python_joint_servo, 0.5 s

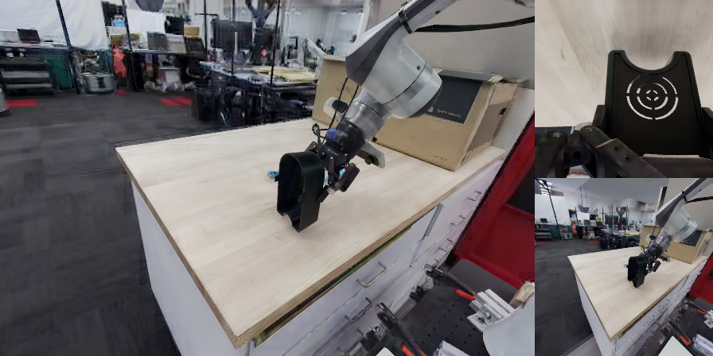R joints -19 -5 26 -146 60 133 -123, 449 167 96, 7 62 -78, -99 12 0, 84. Camera 108 563 397, 68 -55 -48, -59 -80 9
arm.servo_j([-0.333, -0.079, 0.456, -2.544, 1.044, 2.325, -2.154])
arm.gripper.move(0.084)

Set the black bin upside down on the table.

arm.servo_j([-0.324, -0.135, 0.592, -2.506, 0.521, 2.415, -1.592])
arm.gripper.move(0.044)
